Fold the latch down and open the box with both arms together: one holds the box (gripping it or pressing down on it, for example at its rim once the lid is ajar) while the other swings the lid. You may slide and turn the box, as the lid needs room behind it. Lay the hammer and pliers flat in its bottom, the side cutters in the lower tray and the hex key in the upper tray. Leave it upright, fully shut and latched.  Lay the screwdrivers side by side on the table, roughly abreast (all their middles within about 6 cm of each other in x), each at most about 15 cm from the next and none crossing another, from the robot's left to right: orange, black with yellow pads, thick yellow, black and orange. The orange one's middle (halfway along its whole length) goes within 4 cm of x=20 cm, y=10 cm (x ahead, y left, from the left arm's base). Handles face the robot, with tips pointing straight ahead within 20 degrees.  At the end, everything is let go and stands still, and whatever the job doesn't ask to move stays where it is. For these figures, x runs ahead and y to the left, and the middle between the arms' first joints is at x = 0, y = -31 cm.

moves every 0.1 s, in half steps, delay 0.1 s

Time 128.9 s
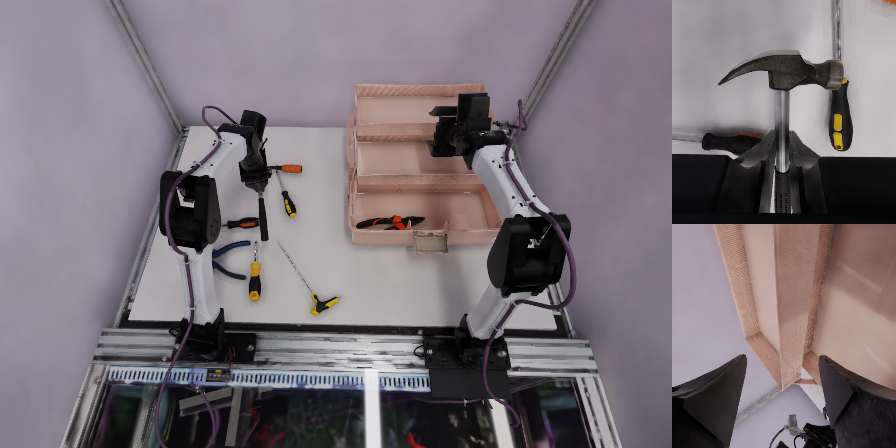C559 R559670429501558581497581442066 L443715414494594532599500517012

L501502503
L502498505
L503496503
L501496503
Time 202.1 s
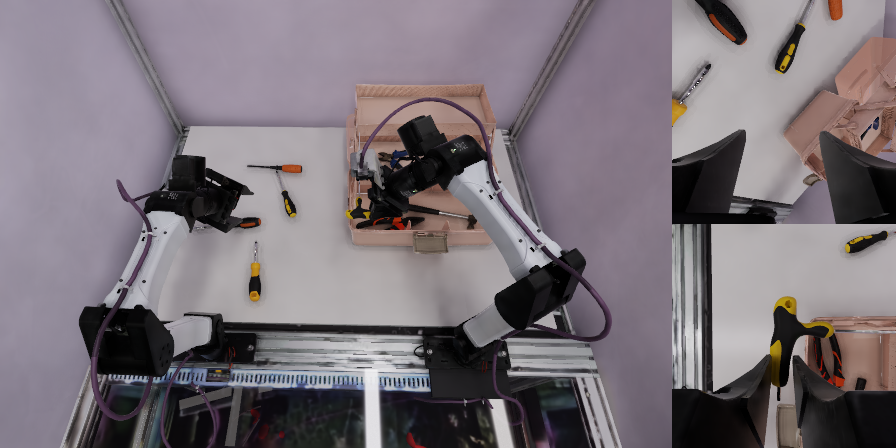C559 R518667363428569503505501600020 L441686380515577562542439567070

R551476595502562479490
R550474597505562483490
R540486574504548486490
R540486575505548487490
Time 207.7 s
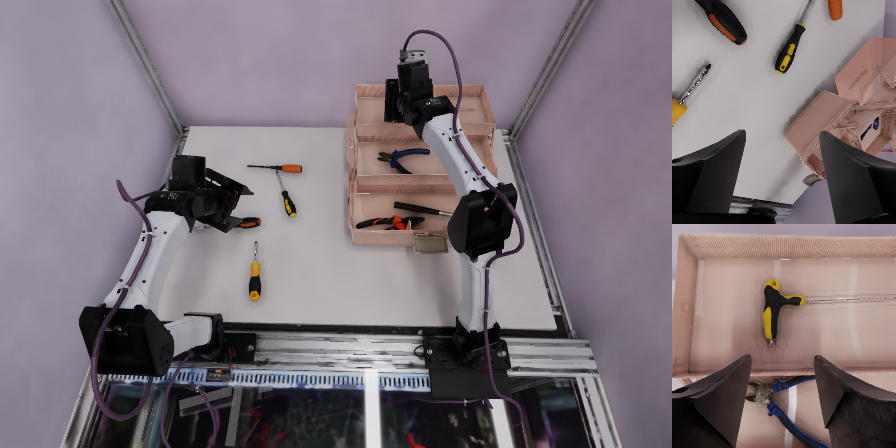C559 R541670443501552585600500498058 L441686380515577562542439567070

R494478478
R492476483
R491480490
R493492497
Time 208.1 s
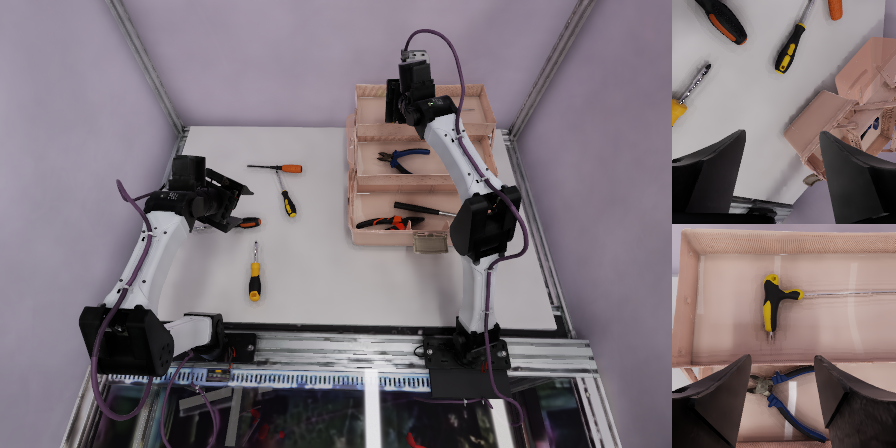C559 R541666440500551586600501499058 L441686380515577562542439567070

R495506502
R497512503
R498512504
R498510504
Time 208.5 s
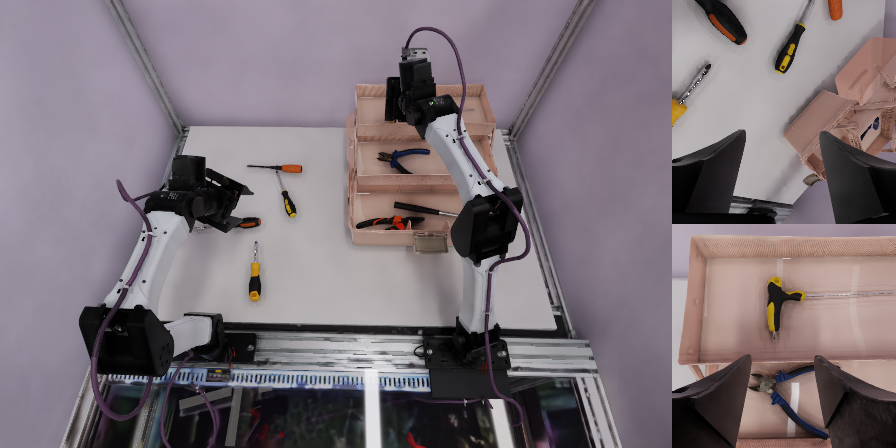C559 R540666440500551586600502499058 L441686380515577562542439567070

R498510504
R498510504
R500510504
R500510504
R500510504
R506506501498506510506 L510502498503510508500
R510502496496512520506 L519504495508520517500
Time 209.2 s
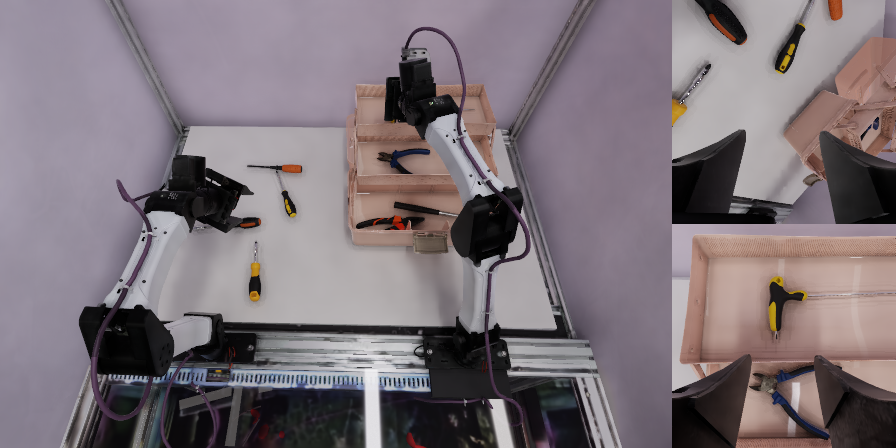C559 R540666439499551586600503499059 L441686380515577562542439567070

R517496490496520531511 L530508491512530527500
R522490483496526540508 L535510489516538535500
R530484480496530544511 L533514488518542540500
R534476475499532549507 L528516490519542543500
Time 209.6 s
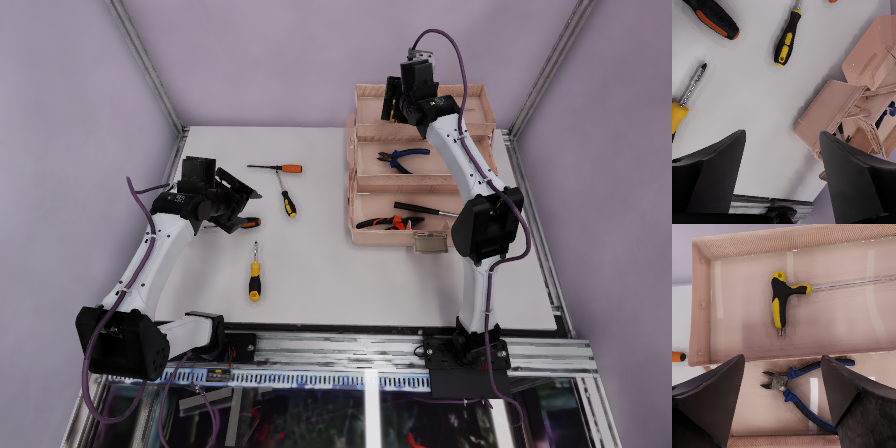C559 R540668439499554584599515491071 L446686379517576563556440557070

R531460472502532551508 L525518491518542545495
R528450470506532553500 L527518492520542545495
R527448472506532553505 L527516494520542545495
R526456474504532552500 L527516494522540546500
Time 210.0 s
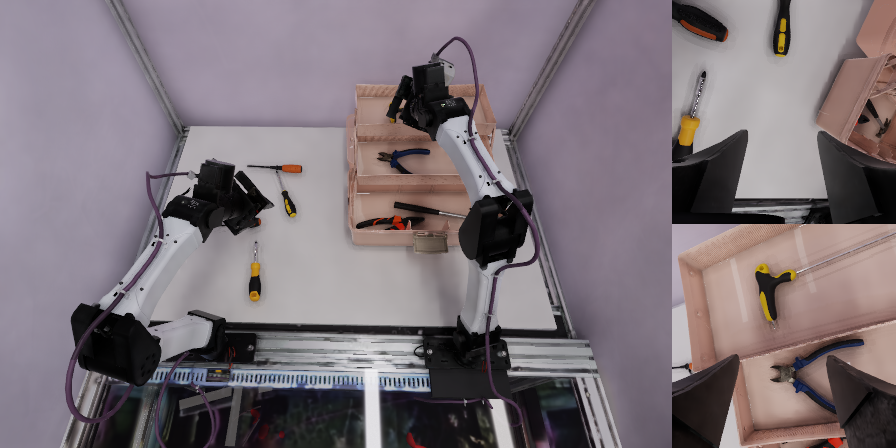C559 R544668436500557582591535476080 L452688376518574565576448538066

R525464476504532552500 L524514495522540544500
R525472476504532552500 L524516495524540545500
R525472476505532550500 L523514497524538545500
R524466480507534551500 L526512496524538545500
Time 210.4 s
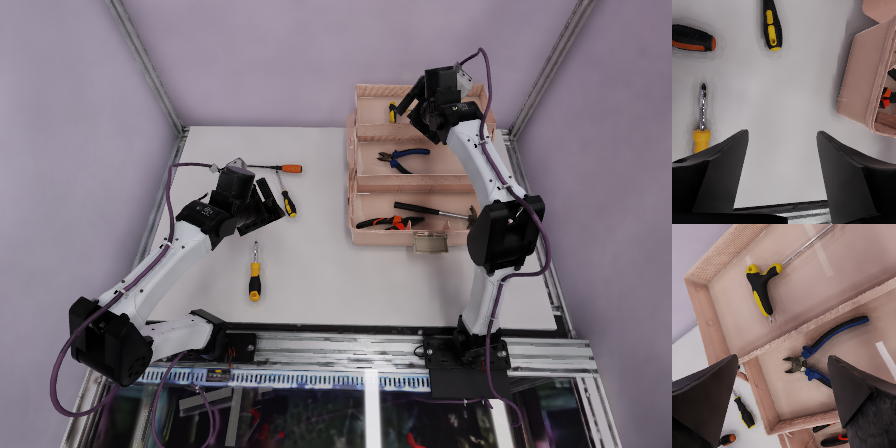C559 R548669432500560580574554460082 L459691373519571568592463513065

R524460484511534550500 L527510498526538546500
R526460485511534550500 L527512498526538546500
R526464485511534550500 L527516498526538546500
R525464487511534550500 L526518500526536546500
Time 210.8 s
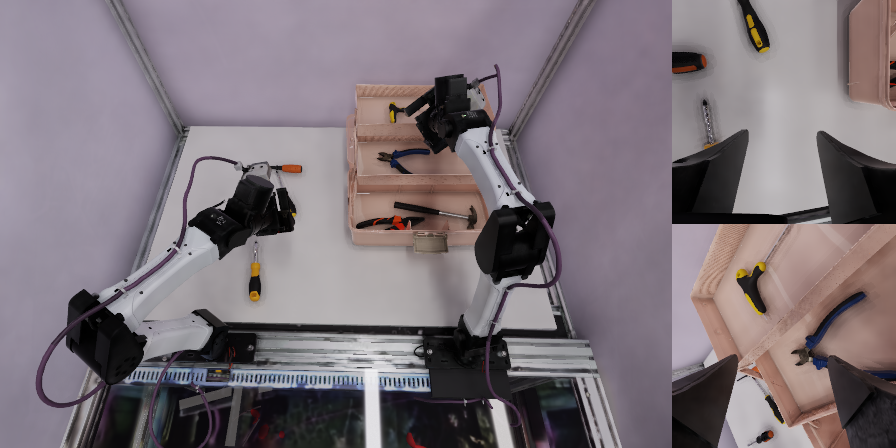C559 R551669429500561579556566449082 L465691371521567571597478493065

R525470487511534550500 L528520501526536546500
R525474487511534550500 L528518501526536546500
R524476489509534550500 L530518500526536546500
R525478491509534550500 L530516500528534547500
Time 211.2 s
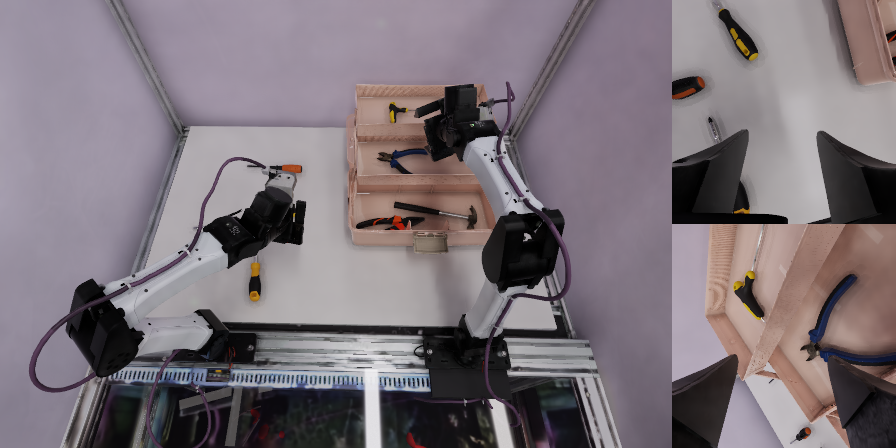C559 R554671427500562579531575441082 L471694369523564573596497472065

R523486503511532546500 L530516500529534545495
R522496514512532544500 L530516500531534546495
R516500535513524531500 L530514500531534546500
R510502552513516521500 L532512501533532545500
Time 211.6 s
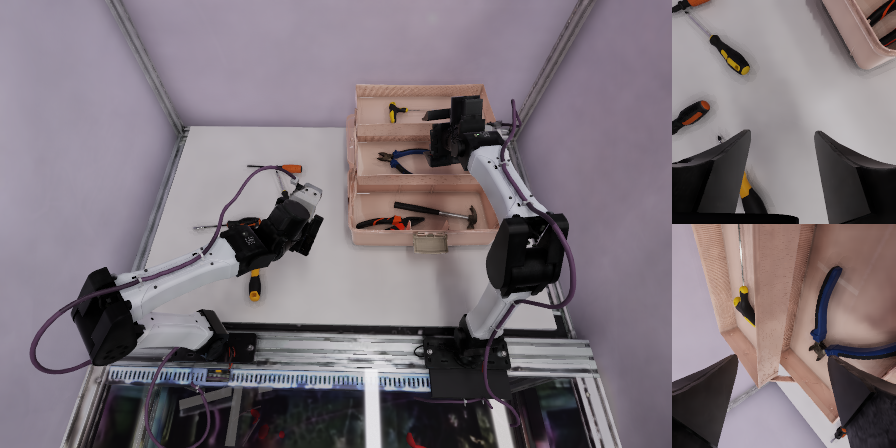C559 R557675426500562578506578438082 L477697367526560575587519454060

R508494549512508512500 L535510500533532545500
R508498538508504506500 L533512499533532545500
R509486525507502503500 L535510500534532543500
R510470517510502502500 L535510500534532543500
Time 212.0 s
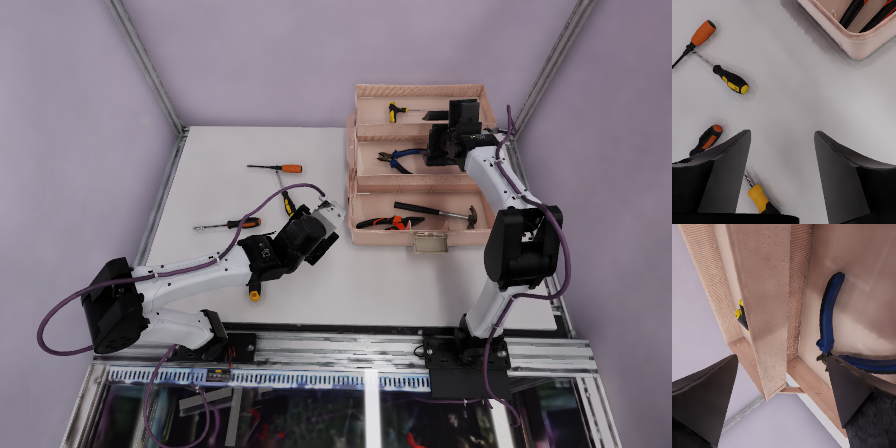C559 R557678430500562578499578438082 L483699365530556578571541443060

R508468517511502500500 L536510498536532543500
R508468517511502500500 L538508497536530543500
R507470514511502500500 L538508497539530542500
R506478511507502499500 L538506497539530542500
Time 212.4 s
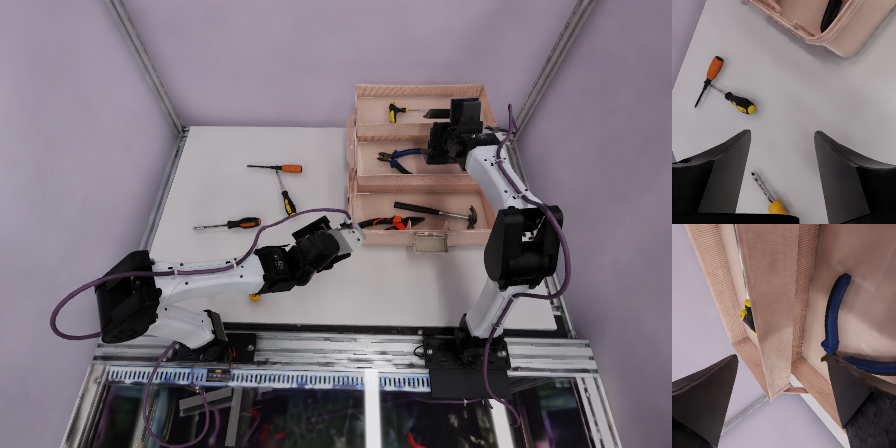C559 R558676432500559580498580441082 L490702363535550579548563439060

R502492505 L536506496539528541500
L539504495539528541500
R500504500 L542504494539528541500
R501506498 L543506492539528541500
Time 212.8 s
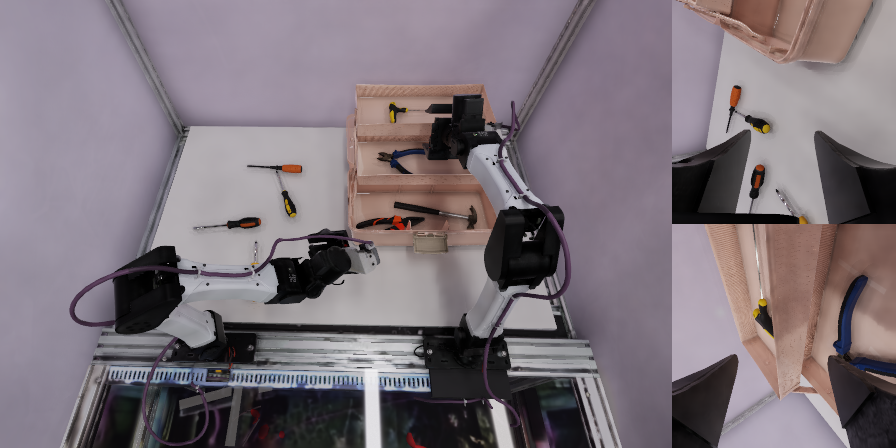C559 R558674432500558582497582442082 L497704361539545580524579444060

R501506498 L543506492540528539500
R501506498 L541504489542528539500
R501506498 L543504492543528538500
R501506498 L542502494540526534500
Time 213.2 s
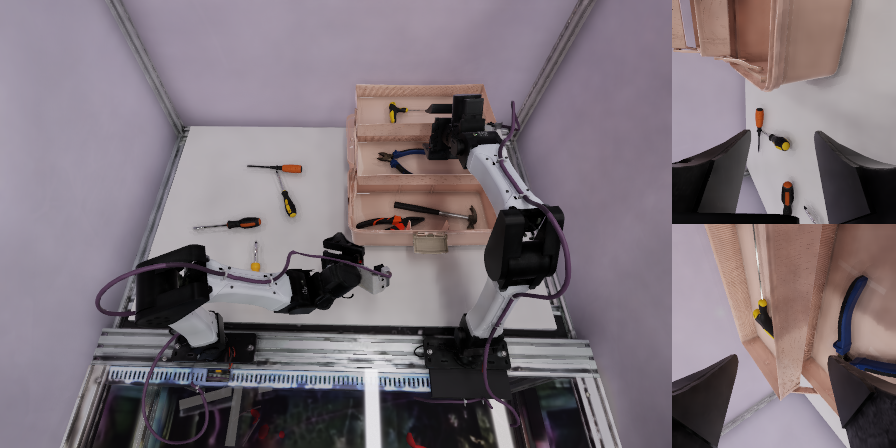C559 R558674432500558582497582442082 L503706360544540580503589454060

R501506498 L531498498532518527500
R501506498 L524496506523512518500
R501506498 L517496511517506511500
R501504498 L515498515513504505500
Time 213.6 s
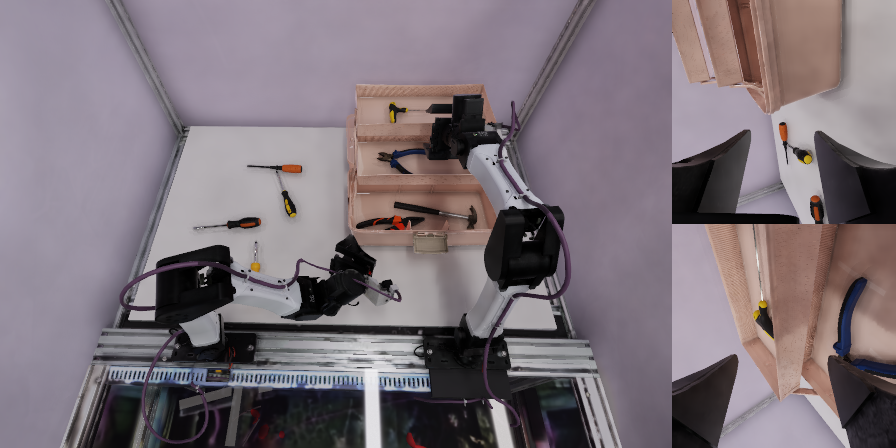C559 R558674432501558582497582442082 L508708360548536580487593466060

R501504498 L515502517511502505500
R498504499 L517500516507502503500
R499504497 L518498519508502501500
R499504497 L520496519506502501500
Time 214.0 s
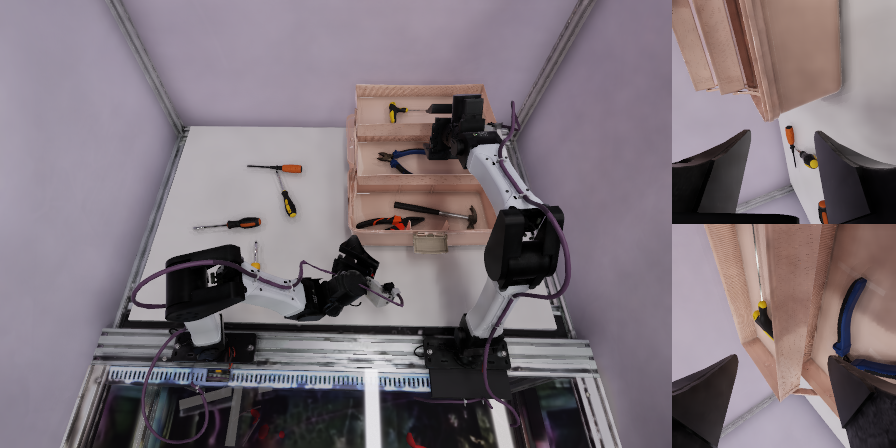C559 R558674433501558582497582442082 L509710361548535581481594470060

L522492516505502498500
L519488510504502495500
L517486507502502494500
L516488504
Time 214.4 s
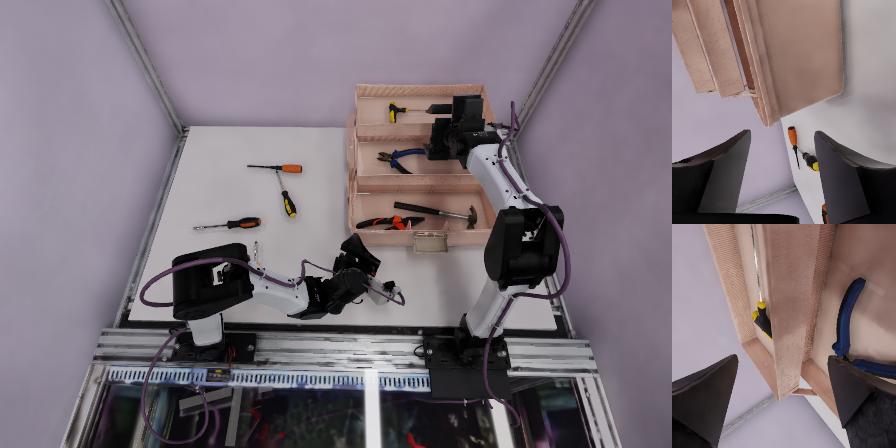C559 R558674432501558581497581442082 L510710362547535581480594471060

L513490505
L513490505
L511492505
L507496503
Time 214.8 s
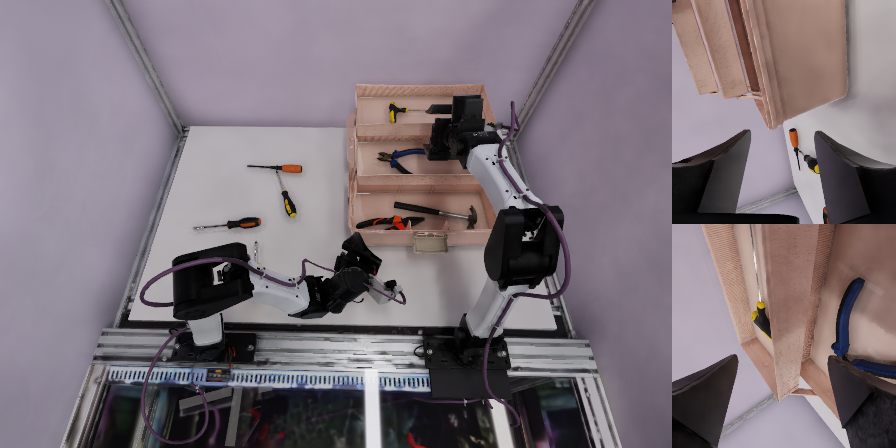C559 R558674432501558581497581442082 L511709363548534581482594472060

hold
hold
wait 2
R499510513 L512498518
R499520523 L523496538
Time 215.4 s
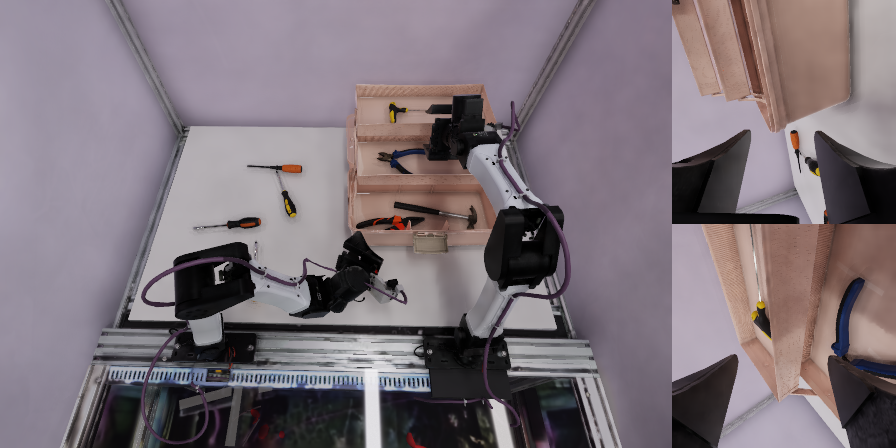C559 R558674432501558581497581442082 L512709363549533581482594472060

R498530536 L529500549
R498530545 L529508549
R498516551508500501500 L524518536
R498500556512500503500 L523524527
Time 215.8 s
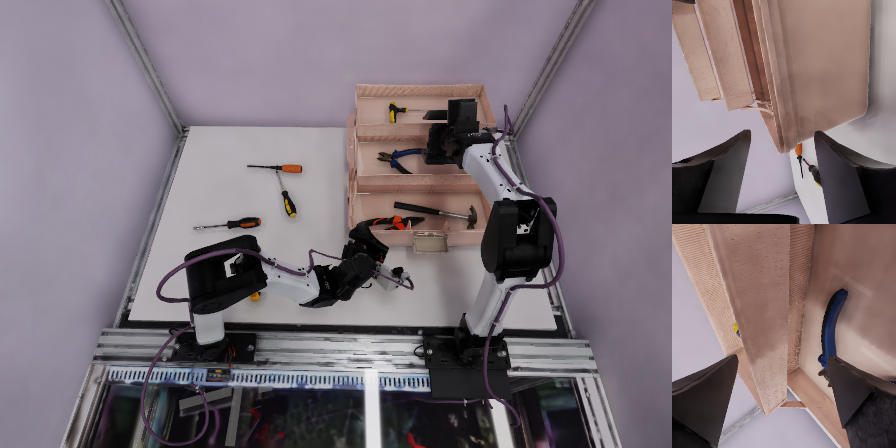C559 R558683435501563578498578437082 L515709371548533582483594472060

R498492556514500502500 L517524516
R499492554514500502500 L512522507
R500490546513500501500 L506514501
R501484533510500502500 L504512500
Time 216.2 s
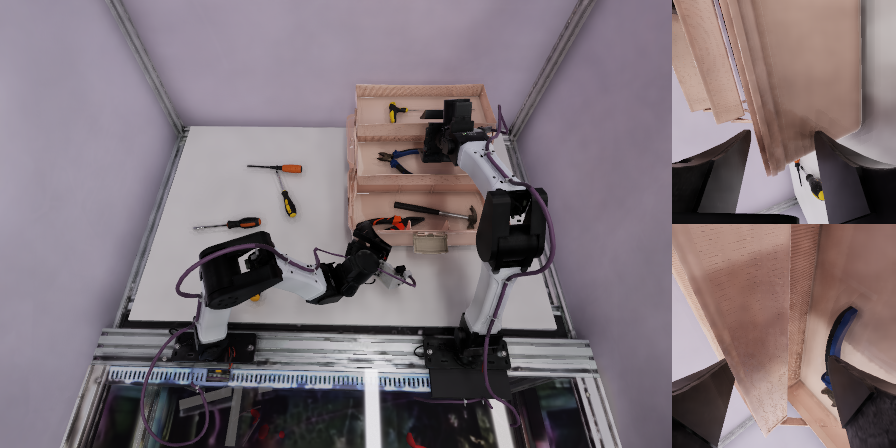C559 R558688441501562578498578438082 L518714374548534581481594471060

R501474524512500503500 L503514499
R502470520512500503500 L500516500
R501470518512500503500 L498520499
R502472516510500502500 L496518498
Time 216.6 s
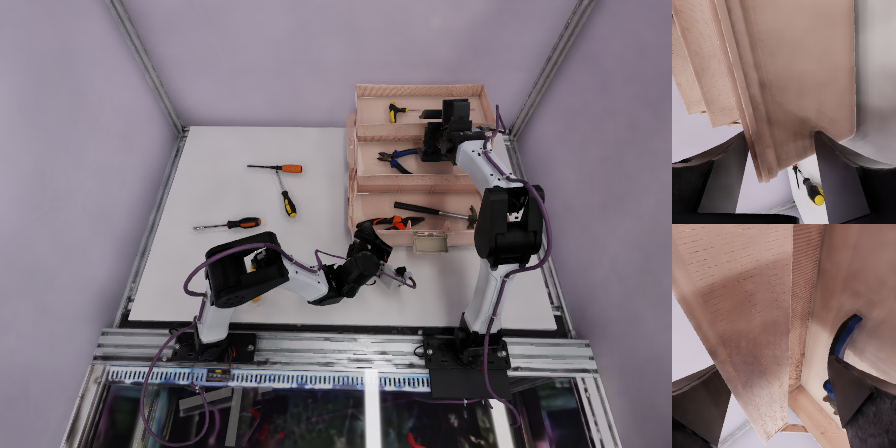C559 R558688442501562579498579438082 L518716374549533581482594472060

R502472516510500502500 L494520498
R500476515510500502500 L494518498
R502486512506500501460 L493516497
R500500504504498502460 L491516496
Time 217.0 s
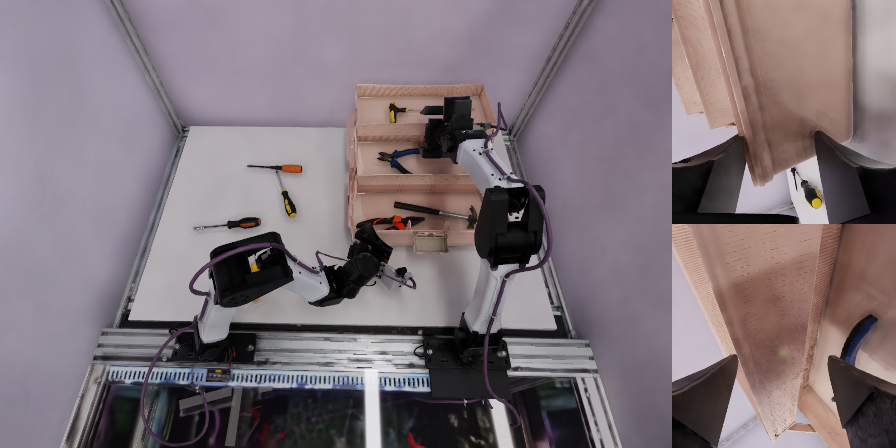C559 R558685444501559581497581441077 L519717374549532581484595472060

R497506501500498500460 L491516496
R497504501500498500460 L491516496
R498500504502500501460 L491516496
R498496506504500500466 L489516495
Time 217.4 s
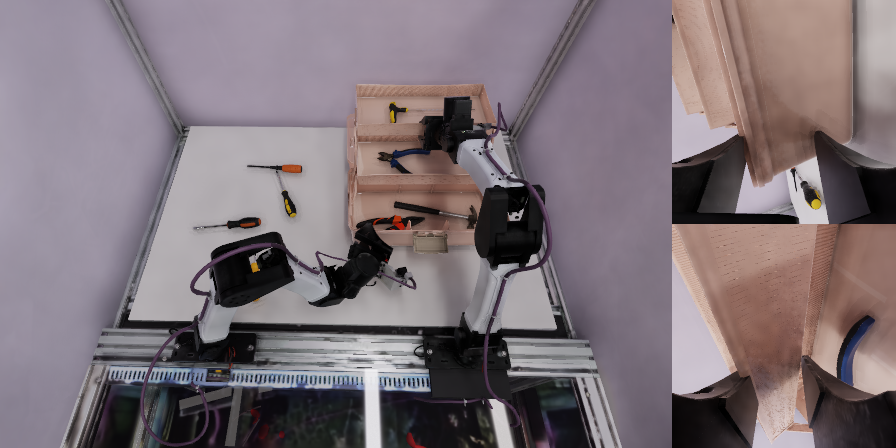C559 R558686443501560580497580440035 L519717374549532581484595473060

R498496506504500500466 L491516496
R498496506504500500466 L488516497
R498496504 L491516496499500506500
R498496504 L491516496499500506500
